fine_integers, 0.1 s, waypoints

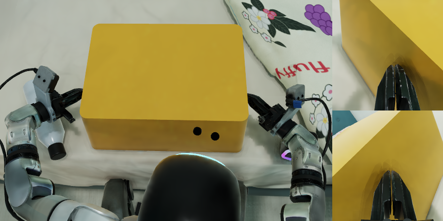R 401 -100 605, 60 80 -7, 67 -55 -49, 0. L 322 324 611, 78 -52 -34, -48 -85 22, 0. Camera -1 -3 1351, 39 13 -91, 23 -97 -3
40123,-9972,60471,-17756,-3714,-12683,0,32161,32366,61145,22192,-3999,14431,0

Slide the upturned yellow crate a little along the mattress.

39856,-9239,60456,-17617,-3888,-12482,0,32066,32438,60879,22248,-4166,14252,0
